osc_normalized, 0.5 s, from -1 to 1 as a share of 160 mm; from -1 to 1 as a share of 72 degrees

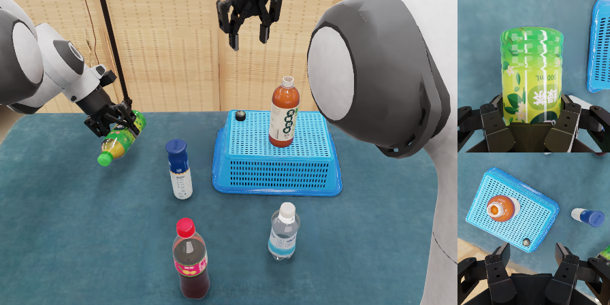R 634 -27 391, -1 -1 -100, -49 87 0, 59. L 638 302 101, -7 -48 -88, -7 -87 48, 60. Camera -81 -26 756, 71 5 -70, 5 -100 -1

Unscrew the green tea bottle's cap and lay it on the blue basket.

[0.000, 0.000, 0.000, 0.000, 0.000, 0.000, -0.40, -0.012, -0.682, 0.309, -0.252, 0.489, 0.374, 0.51]
